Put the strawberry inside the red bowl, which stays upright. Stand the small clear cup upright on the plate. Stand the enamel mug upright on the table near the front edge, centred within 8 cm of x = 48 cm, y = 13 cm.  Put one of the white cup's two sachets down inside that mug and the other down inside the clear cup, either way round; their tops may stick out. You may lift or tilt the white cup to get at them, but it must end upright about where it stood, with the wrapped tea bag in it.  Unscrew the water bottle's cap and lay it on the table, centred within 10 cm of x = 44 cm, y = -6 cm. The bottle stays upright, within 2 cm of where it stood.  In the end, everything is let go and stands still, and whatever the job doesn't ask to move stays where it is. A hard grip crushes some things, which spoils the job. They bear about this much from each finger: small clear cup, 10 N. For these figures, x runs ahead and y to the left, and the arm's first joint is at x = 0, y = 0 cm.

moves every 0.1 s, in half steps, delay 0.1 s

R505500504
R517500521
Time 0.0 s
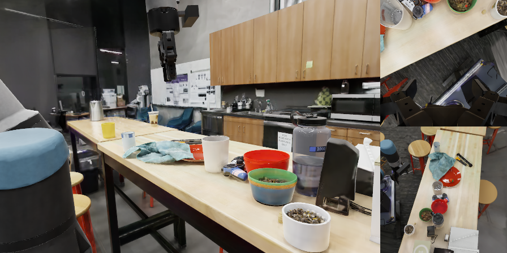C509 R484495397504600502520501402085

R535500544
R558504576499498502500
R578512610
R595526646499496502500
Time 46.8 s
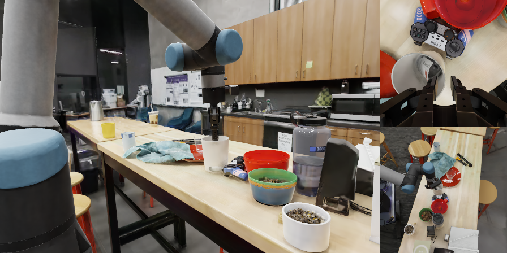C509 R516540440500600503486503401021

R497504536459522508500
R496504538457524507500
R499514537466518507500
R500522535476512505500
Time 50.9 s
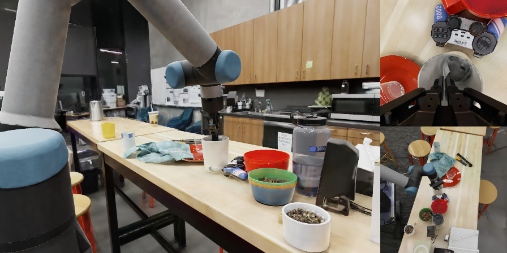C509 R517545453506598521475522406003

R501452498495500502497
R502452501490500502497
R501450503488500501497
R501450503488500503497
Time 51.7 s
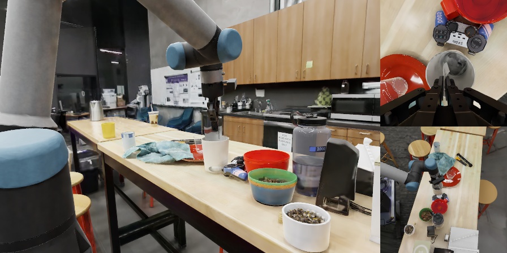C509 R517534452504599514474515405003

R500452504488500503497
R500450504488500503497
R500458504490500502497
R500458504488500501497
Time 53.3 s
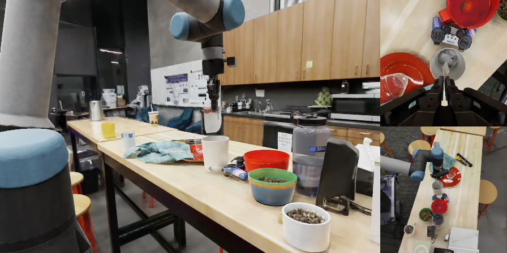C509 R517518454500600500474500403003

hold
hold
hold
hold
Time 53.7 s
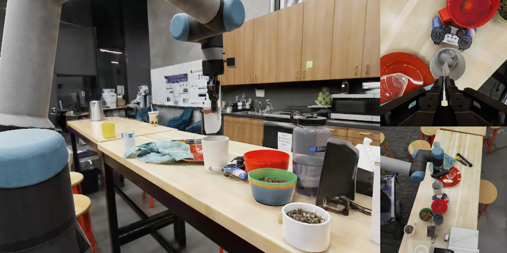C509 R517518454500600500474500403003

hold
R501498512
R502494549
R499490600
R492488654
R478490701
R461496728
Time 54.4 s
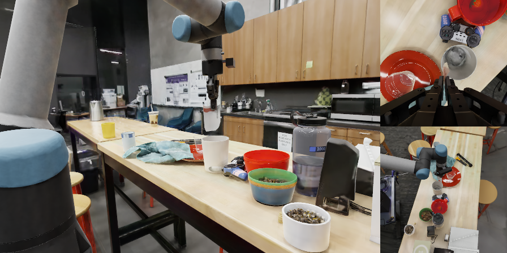C509 R517517467500600500474500403003

R446502732
R438508711
R443512665
R457510610
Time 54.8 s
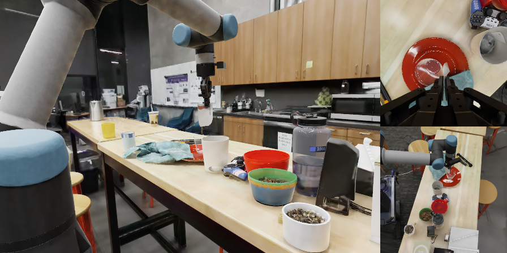C509 R511517494500600500474500403003

R473508565
R485504533
R493502515
R496502505
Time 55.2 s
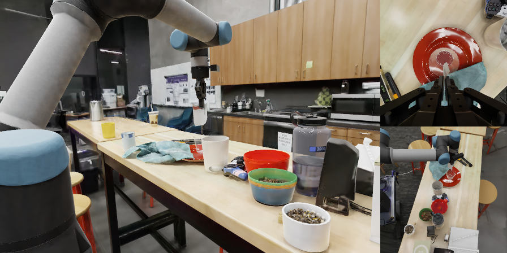C509 R508518502500600500474500403003

hold
R502500495
R502500495
R503500493
R502498495
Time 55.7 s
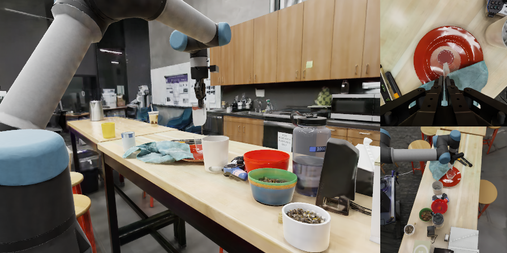C509 R508518502500600500474500403003

R502498495
R502496496
R501494498
R500496500
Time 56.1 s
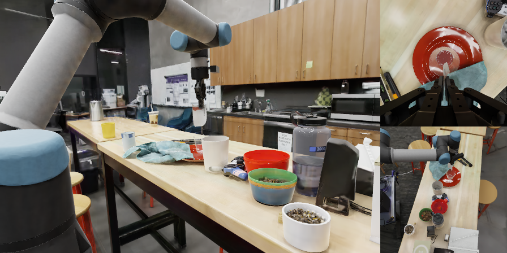C509 R508518502500600500474500403003

R499496502
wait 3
R501512503
R503524503
R504536502
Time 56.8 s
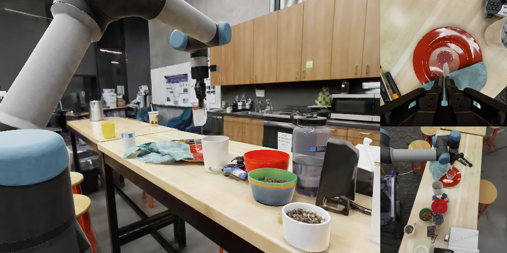C509 R508518502500600500474500403003

R504546502
R504554502
R506558501
R506554501
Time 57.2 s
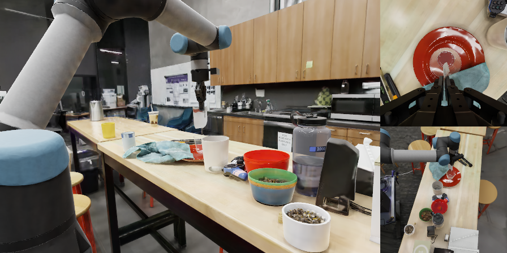C509 R508522502500600501474501403003

R504556500
R503558499
R501560498
R501562498
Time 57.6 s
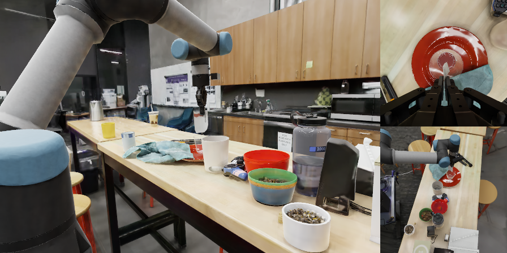C509 R509527502500600501474501403003

R501562498
R501558498
R501558498
R501560498
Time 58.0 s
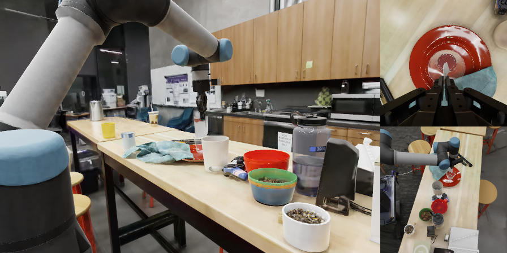C509 R509533502500600501474501403003

R501560498
R501558498
R499556497
R499552497
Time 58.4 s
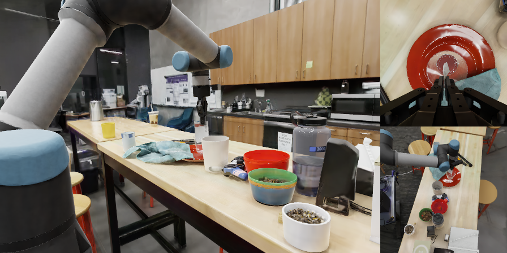C509 R509538502500600501474501403003

R499550497
R499540497
R499536497
R499532497
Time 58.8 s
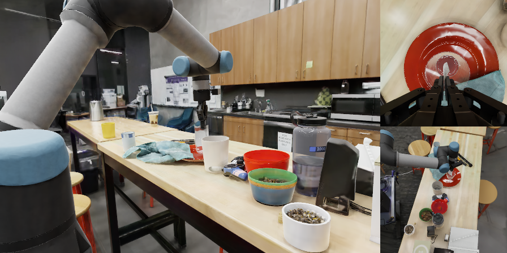C509 R509542502500600501474501403003

R499530497
R499528497
R499524497497500501519
R499522497497500501519
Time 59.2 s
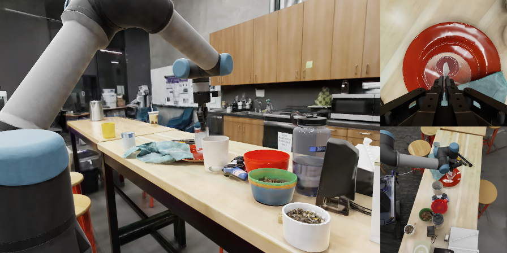C509 R509544502500600501474501403003

R499518497497500501519
R499516497497500501519
R499506497497500501506
R499496497
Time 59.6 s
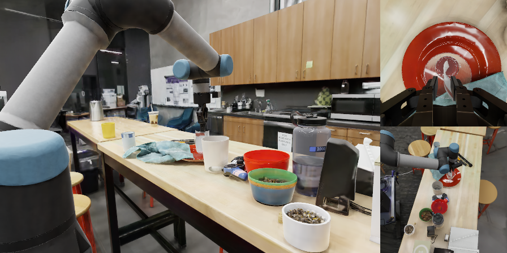C509 R509545502500600501474501403022

R499482497499500502540
R501470498500500500540
R500466500500500500540
R500470500500500500540
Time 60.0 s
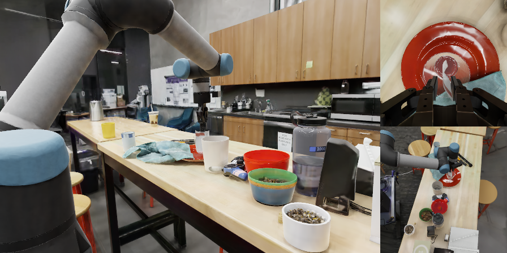C509 R509543502500600500474500403037

R502478501500500500540
R502484501500500500533
R502490501500500500523
R502492501500500500522
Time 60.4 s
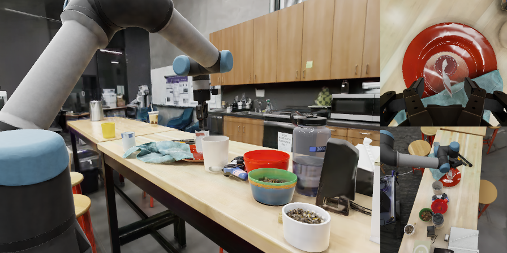C509 R509541502500600499474499403076

R502492501501500498509
R500494500
R500496500
hold
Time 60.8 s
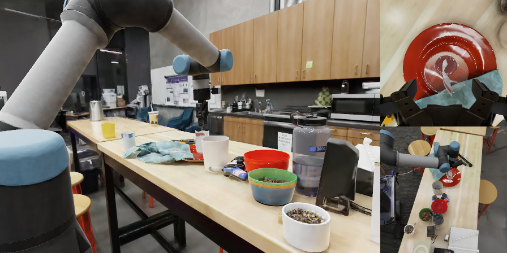C509 R509540502500600500474500403084

hold
hold
hold
hold
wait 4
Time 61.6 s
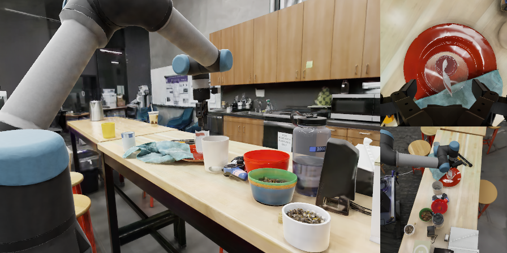C509 R509540502500600500474500403084

R480500515
R422502557499496502500
R336504613499492502500
R232510663499488502500
R262510641500490500500
R316510602500494500500
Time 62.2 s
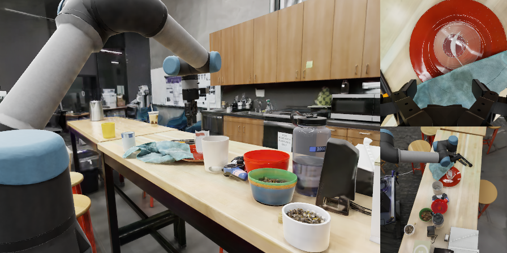C509 R488540516500600500477500403084

R263514608500492500500
R192518614500490500500
R232518595499492502500
R294516568499494502500
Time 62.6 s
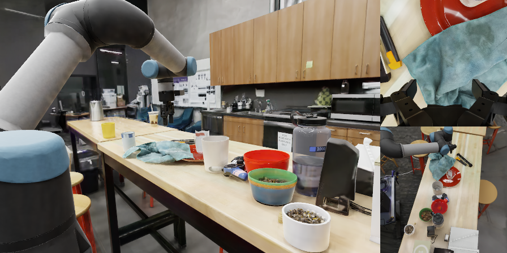C509 R458541529500600500480500402084

R265518559499492502500
R250518550500492500500
R291516540498494499500
R319516528498494499500
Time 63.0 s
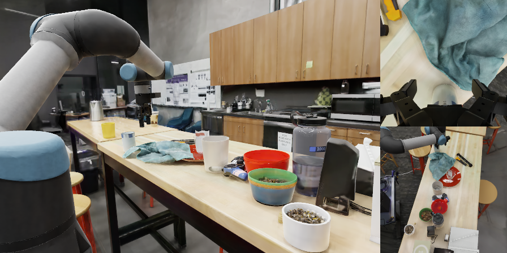C509 R430542536500600500483500401084

R382512515
R428512509
R463510505
R483508503
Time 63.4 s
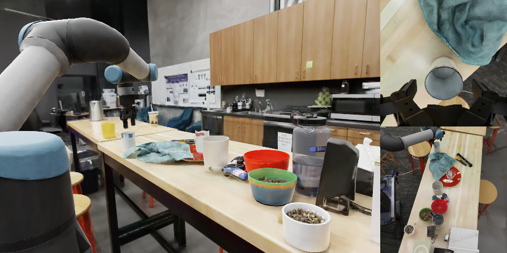C509 R416543538500600500485500401084

R493508501
R497508501
R499508502
R502506501
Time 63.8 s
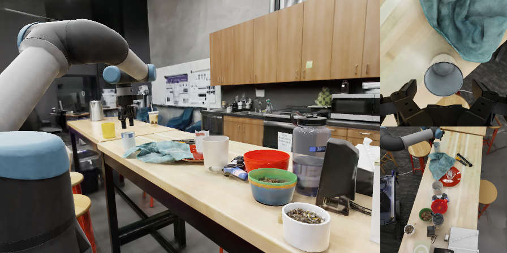C509 R415544538500600500485500401084

hold
hold
hold
hold
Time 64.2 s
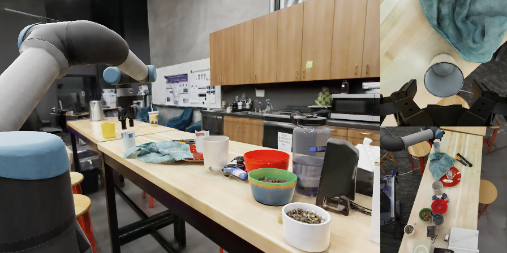C509 R415544538500600500485500401084

hold
R497510501
R495522502
R492532503
R490534502
R491540500
R494544499
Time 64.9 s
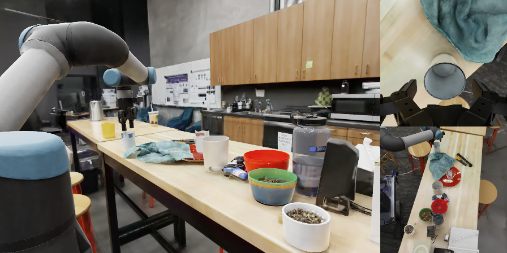C509 R415547539500600500485500401084

R495548498
R496552498
R496540498
R496536498
